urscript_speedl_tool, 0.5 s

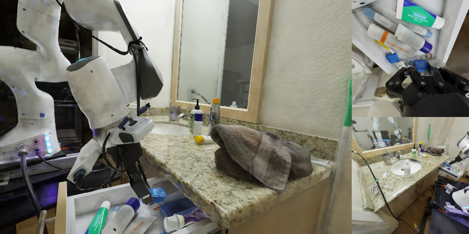R -61 263 419, 35 91 20, -31 -9 95, 42. Camera 208, 1 14 99, 100 -6 0

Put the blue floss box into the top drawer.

speedl(in_tool([-0.006, 0.003, 0.036, -0.01, -0.05, -0.01]), a=5)
rq_move(251)
